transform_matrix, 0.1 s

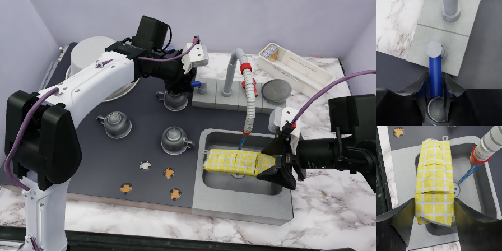R 217 -165 188, 22 80 -56, 96 -28 -1, 57. L 481 5 148, 23 -77 -59, -97 -20 -13, 17. Camera 3 1 695, 52 1 -85, 1 -100 0
right matrix: 0.168 0.960 0.223 0.217 0.535 -0.278 0.798 -0.165 0.828 -0.015 -0.560 0.188; gripper: 0.057
left matrix: 0.019 -0.973 0.232 0.481 -0.607 -0.195 -0.770 0.005 0.795 -0.126 -0.594 0.148; gripper: 0.017

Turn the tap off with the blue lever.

right matrix: 0.168 0.960 0.225 0.217 0.530 -0.280 0.800 -0.165 0.831 -0.016 -0.556 0.189; gripper: 0.016
left matrix: -0.185 -0.966 0.180 0.503 -0.603 -0.033 -0.797 0.003 0.776 -0.256 -0.577 0.150; gripper: 0.000
